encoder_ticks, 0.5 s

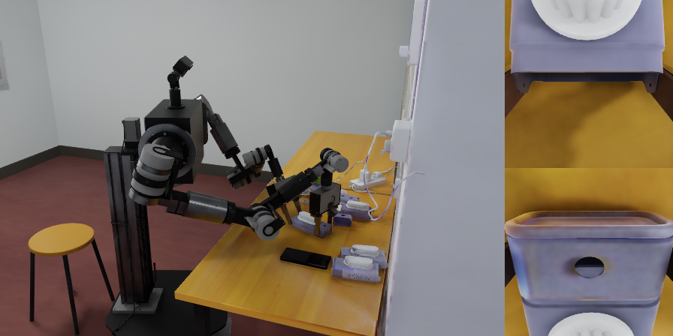R joints 159 -105 -98 -52 3 122 60, 645 -152 32, 0 0 -100, -66 -75 0, 74. L joints -123 -112 160 -93 -8 98 -37, 544 -61 25, 37 -33 -87, -67 -75 0, 68. Torso joints 493. Base. Camera 406 -1699 839, -2 94 -34, 100 2 0
3854,851,929,1452,2080,3434,2734,74,650,778,3874,992,1959,3159,1630,68,493,0,0,2048

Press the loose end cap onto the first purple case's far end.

3852,849,928,1448,2081,3436,2735,63,650,778,3874,992,1959,3158,1628,27,493,0,0,2048
